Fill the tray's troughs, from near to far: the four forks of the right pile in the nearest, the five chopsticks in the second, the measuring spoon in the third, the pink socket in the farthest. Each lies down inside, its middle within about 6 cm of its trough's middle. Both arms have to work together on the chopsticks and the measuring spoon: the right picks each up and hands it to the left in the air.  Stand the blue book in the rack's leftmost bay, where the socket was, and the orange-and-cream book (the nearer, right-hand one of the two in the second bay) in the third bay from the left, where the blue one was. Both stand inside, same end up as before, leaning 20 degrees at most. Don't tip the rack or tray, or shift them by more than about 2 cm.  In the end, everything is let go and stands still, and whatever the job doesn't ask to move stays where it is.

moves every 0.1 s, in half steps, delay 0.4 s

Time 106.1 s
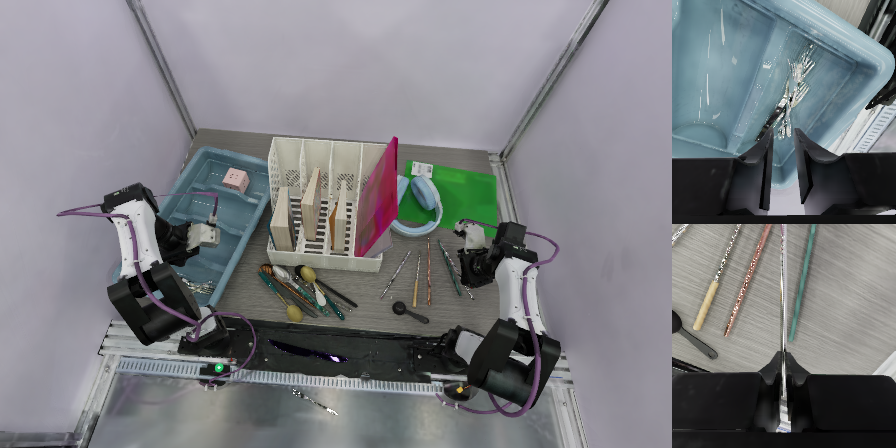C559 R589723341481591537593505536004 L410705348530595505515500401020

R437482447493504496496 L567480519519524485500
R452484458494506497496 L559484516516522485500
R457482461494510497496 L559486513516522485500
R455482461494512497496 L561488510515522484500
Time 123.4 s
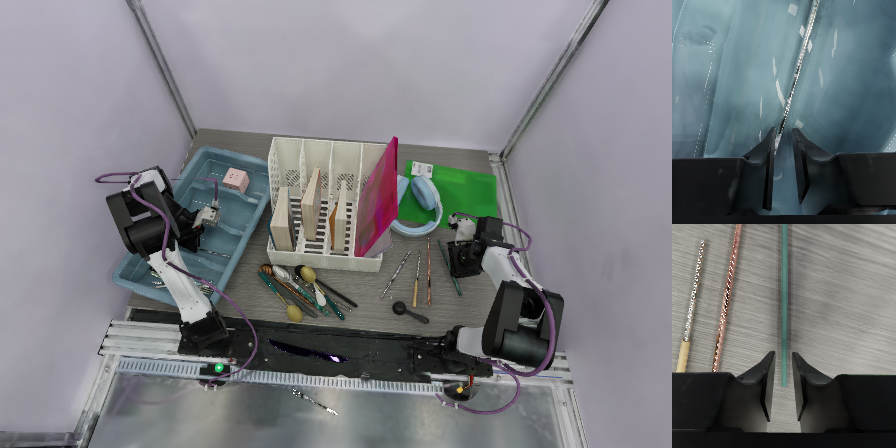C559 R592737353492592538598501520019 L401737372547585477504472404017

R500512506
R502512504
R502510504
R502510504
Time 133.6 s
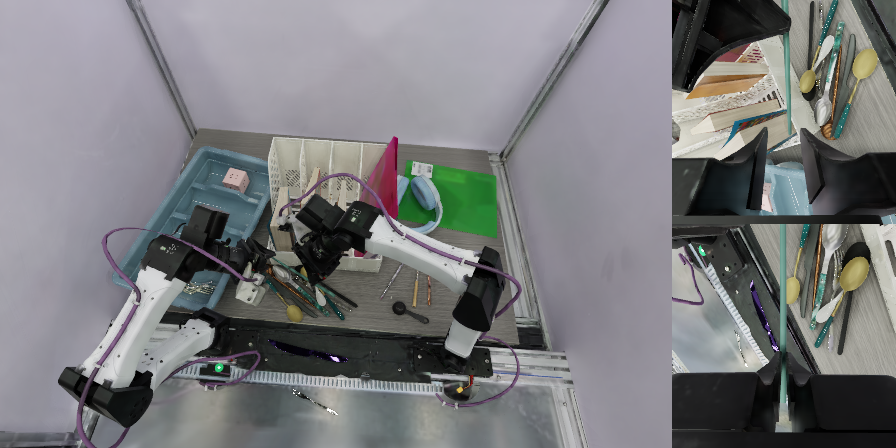C559 R489694329449586496552534578006 L468686337575565509456561434033

L516516501
L528530502
L537542504
L525528517504492501500
L521516530508488500500
L520508535510486498500
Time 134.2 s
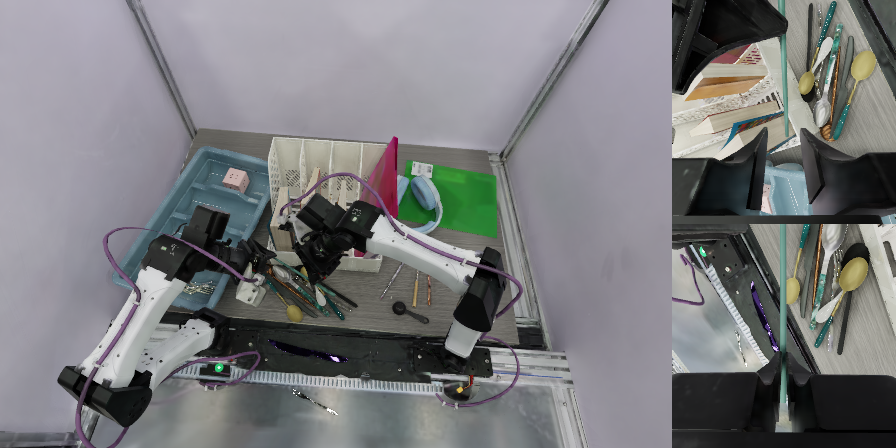C559 R489694329449586497552534578006 L470688335575565505453559434033

L521514530510488498500
L519514526507490498500
L517510526507490498500
L512504528507490498500
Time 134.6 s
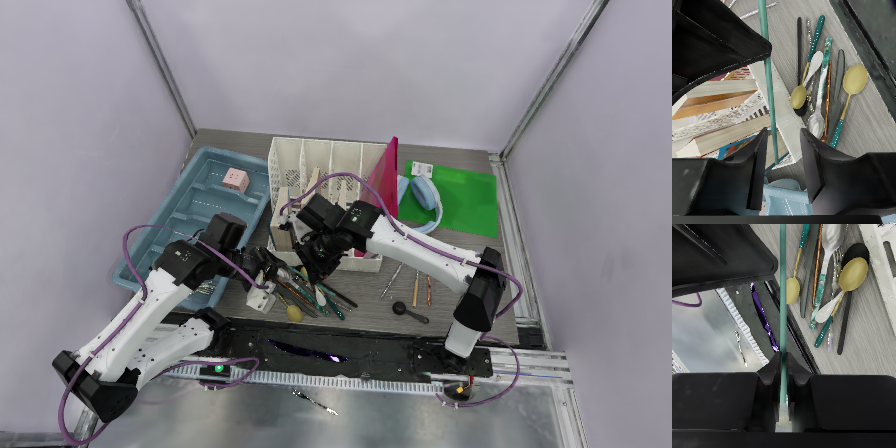C559 R489694329449586497552534578006 L474693334575566504453558433033

L514506526508492500500
L514508524508492500500
L512510522508494500500
L509506522507494498500
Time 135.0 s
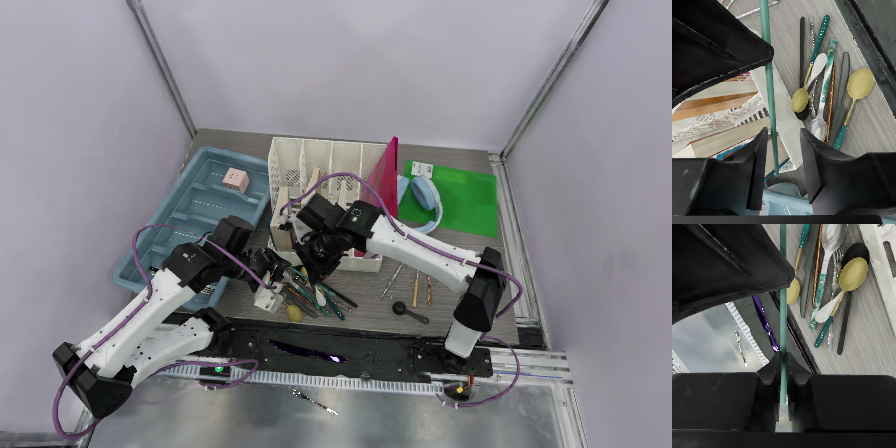C559 R489694329449586497552534578006 L477695335575566505453558433033

L505500524507492498500
L504498523507494498468
L502500518507494498468
L502500518507494501478
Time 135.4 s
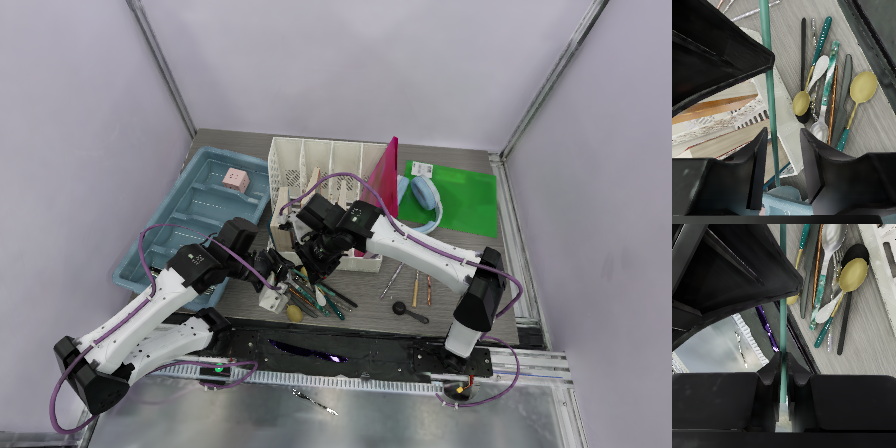C559 R489694329449586497552534578006 L479697335575566505453558433033

L495510509502496504500
L495510509502496504500
L495508509502496504500
L495508506
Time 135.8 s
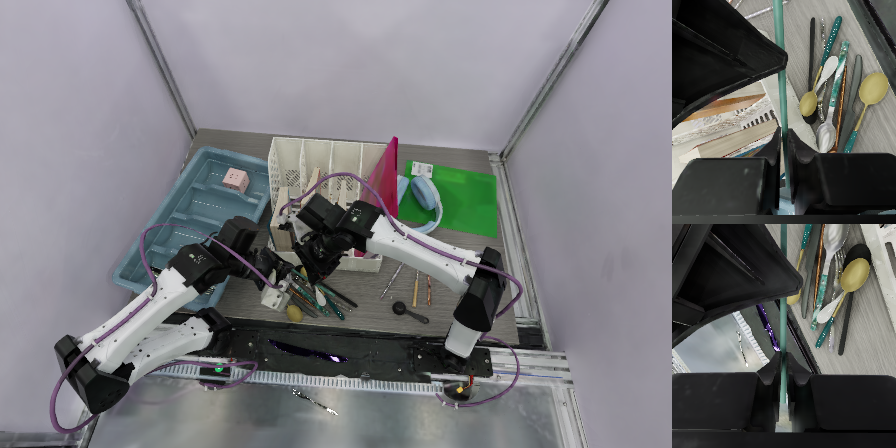C559 R488694329449586496552535578006 L480695336576564507455560434005

L495508506
L494506503
L496506502
L496504499
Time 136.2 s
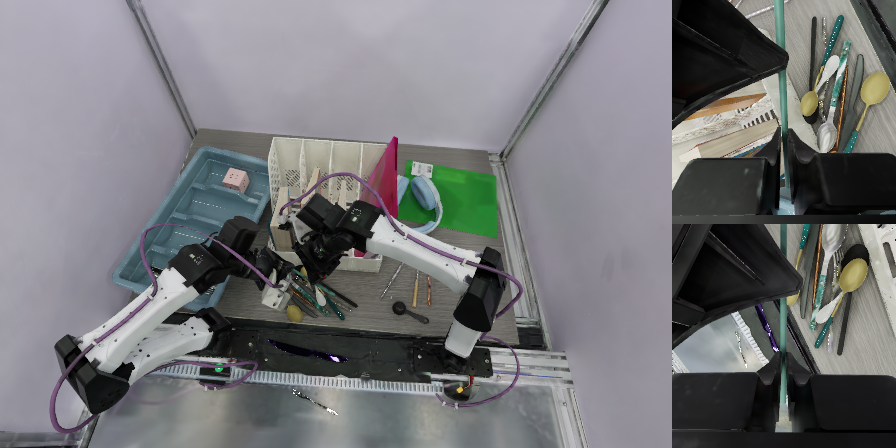C559 R489694329449586497552534578006 L480695337576564508456561434005

L496506499
L496504499
L496506499
L496506499
L496506499
L496506499
L497506500
L497506500
L497504500
L496504499
L496502499
L497502497
R501500496 L499504499
R501500496 L499504499
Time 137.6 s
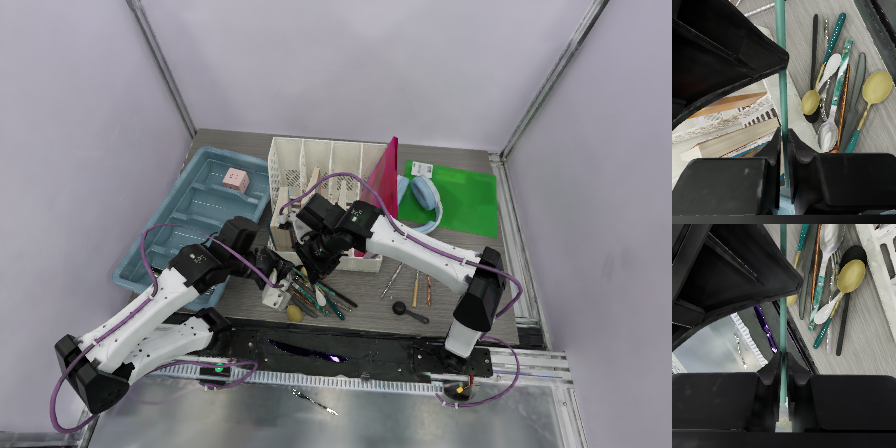C559 R488694330449586497552533578006 L480696337576564509456561434005

L497502500
L499502499
hold
R503500497
R503500497499500499515
R503500497499500499515
R503498497500500500513
L513482501504504490496
R500498506 L524466506508506483496
R500498506 L524464506509506481496
R500498506 L524466506508506483496
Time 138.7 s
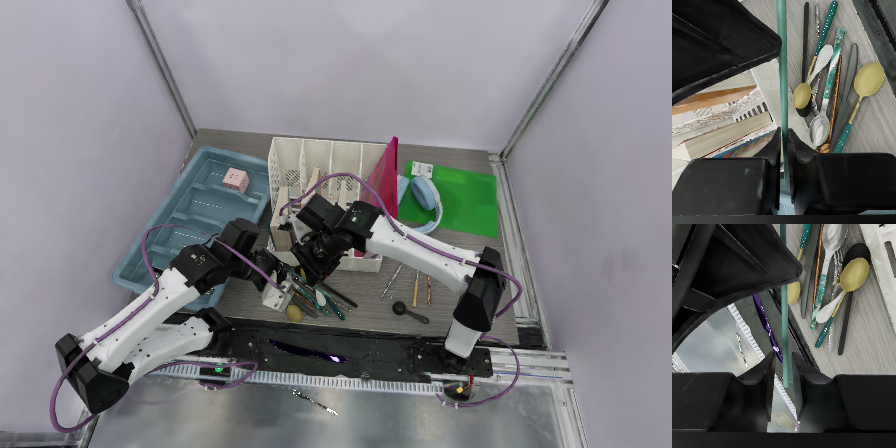C559 R489694329449586495552535578020 L476701337570571508453554431005

R500498506 L521470503506506484496
R500498506 L517478502504504490496
R521480503504506498500 L487478520501494501496
R543462501506508497500 L458478540498484511496
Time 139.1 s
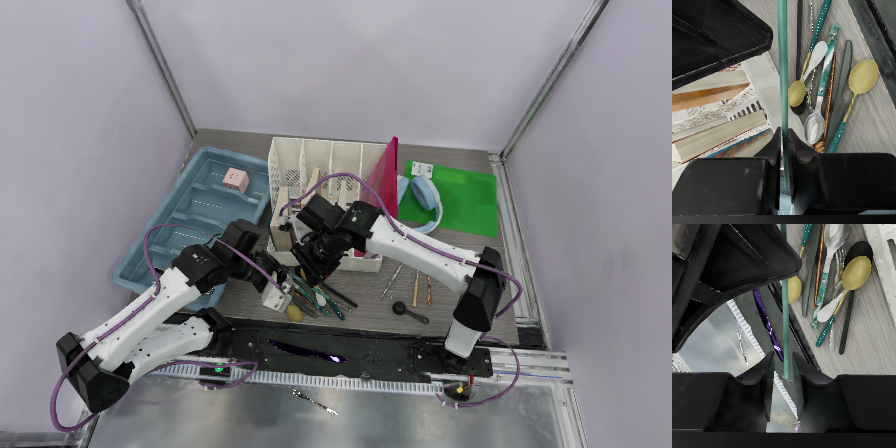C559 R489694329449586495552535578020 L477699337572569509454557432005

R545460501506508497500 L452480540498482514496
R566470496508518494500 L438482538494480519496
R579490491510524490500 L427490528490482523496
R587508491511530485500 L415490527487478526496
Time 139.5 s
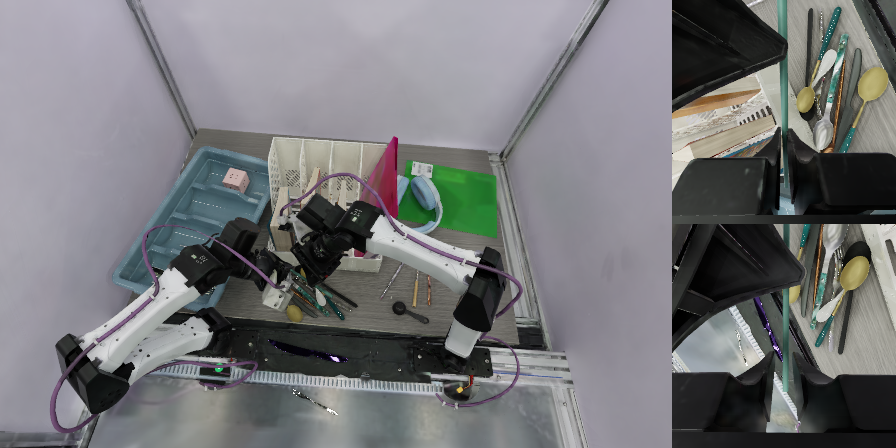C559 R490693329449586497552534578020 L477696340574566512457559432005

R590514494512534487500 L409486519481478526496
R589516498515536490500 L407488504477480525496
R583522498515536490500 L406490495474482522496
R581526504517538491500 L405494491471482520496
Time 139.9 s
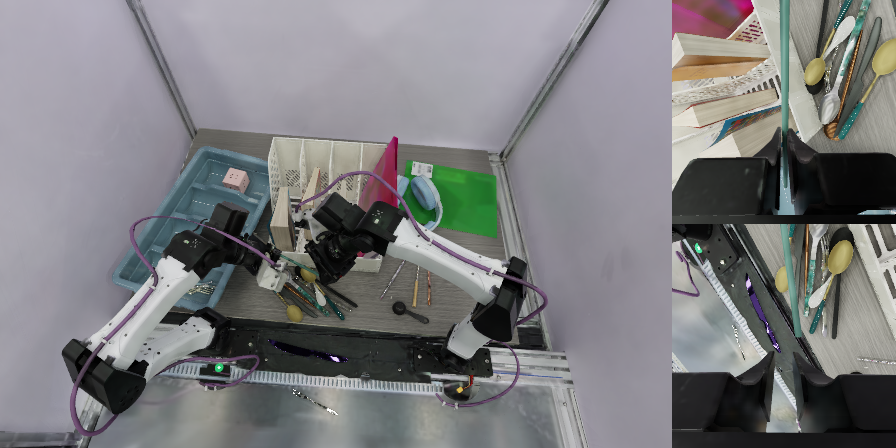C559 R500689327451587505559529575020 L468692349567571520464555425005

R577528508520538494500 L406498489467482518496
R571532509518536492500 L415500489467484515496
R570536513518538495500 L418504495467484513496
R569538517520538496500 L419508499467484513496
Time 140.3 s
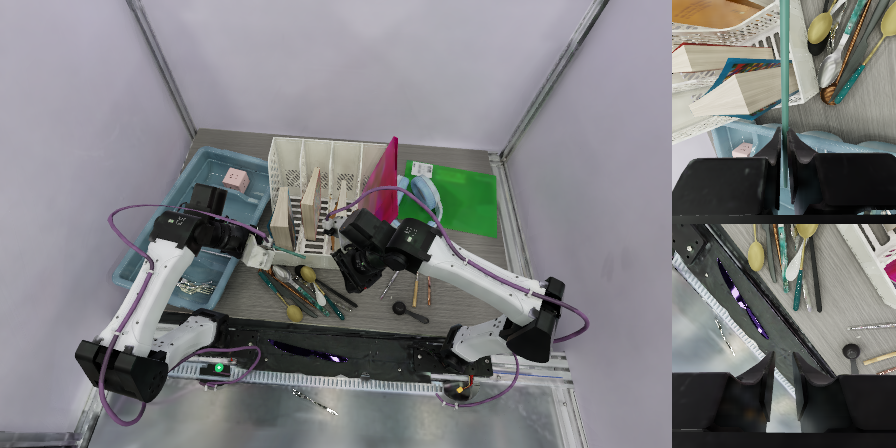C559 R515691324456588518571522567020 L455689354558578524471547417005

R567544519517538497500 L421510503467484513496
R567544521515538495500 L421514512468482514496
R565542527514540497500 L421520517468482514496
R568546530513542495500 L419524520467480515497
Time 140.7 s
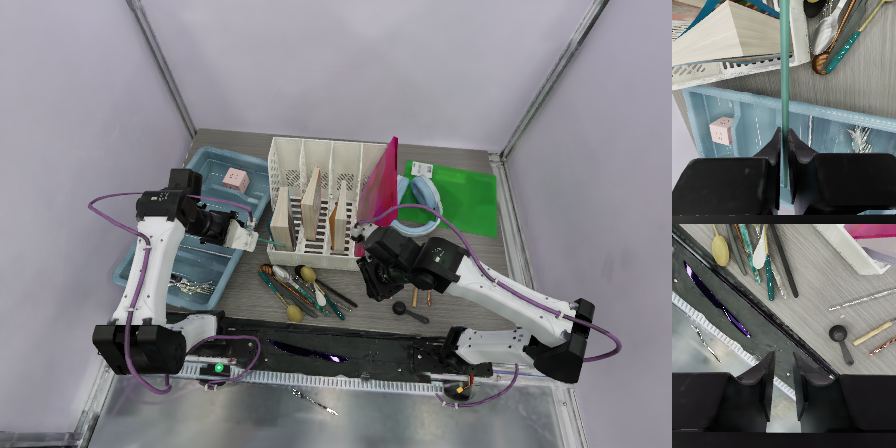C559 R527696323462587531581515557020 L442688358551583522480536409005

R548534525508532497500 L439520507474486514496
R548532525507532495500 L441526508474486514497
R549534526504532496500 L440530509472486512496
R563548526503538494500 L426536524472482512496
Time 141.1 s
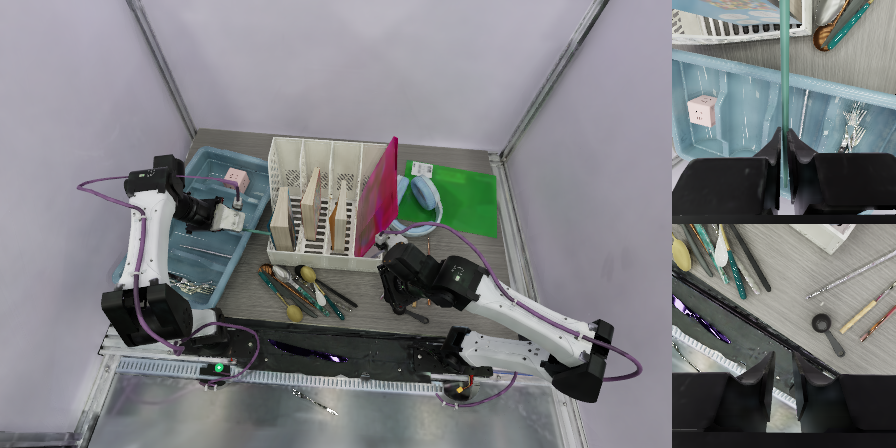C559 R539703324469586541589511543020 L431690365547587518490525404004

R550536522503530494500 L440534515474484511497
R546532524501528496500 L441538508474484511497
R546534527497528494500 L438538505476484511497
R559546527494532495500 L424544514474480511497
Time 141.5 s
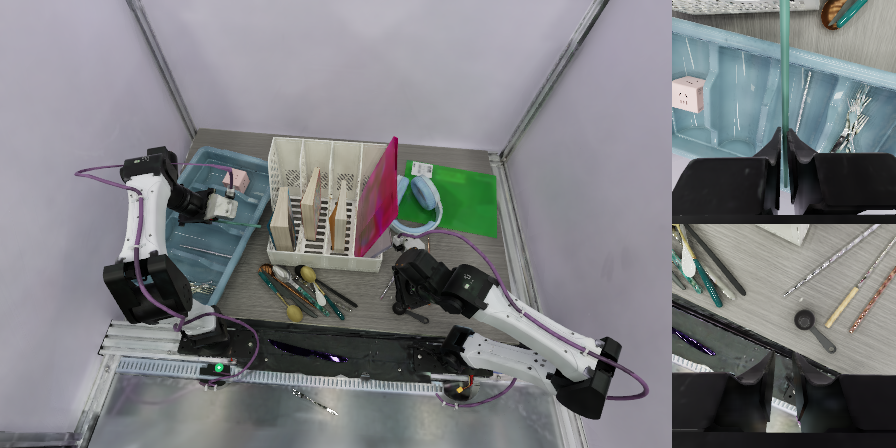C559 R547709326477586546595510529020 L423694371543589514496518402004

R543538518493522496500 L435540505478484509497
R536534517493516499500 L442548498473486508497
R535534518490514502500 L444552489473488505497
R546544521486520501500 L437564488469488504497
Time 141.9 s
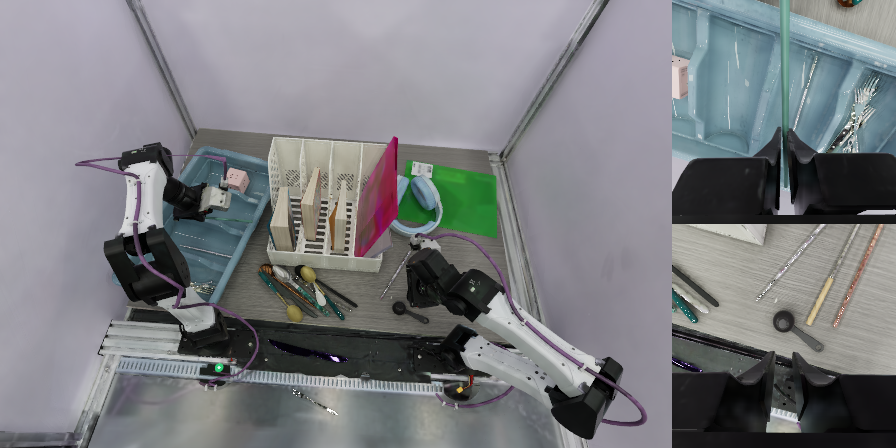C559 R556714329487587548599509511020 L415700376541591510503510401004

R533536514489512500500 L448554482472490504496
R525530534491504498500 L461558472470498500497
R525530556491502495500 L473560461469504496497
R535536574491506492500 L478574453463506490497
